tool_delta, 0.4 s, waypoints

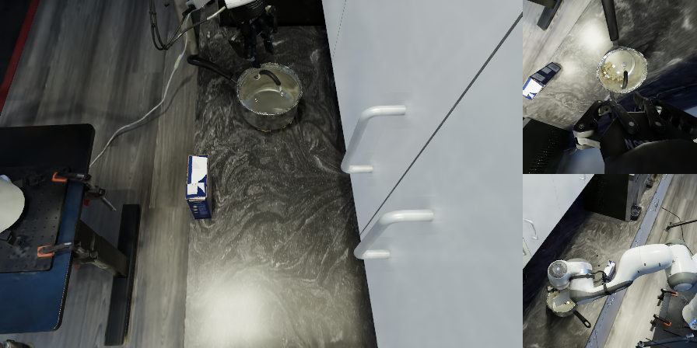R 0 666 650, 25 95 -19, 62 0 78, 50. Camera 880, 0 89 46, 100 0 0

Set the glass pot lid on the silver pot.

done
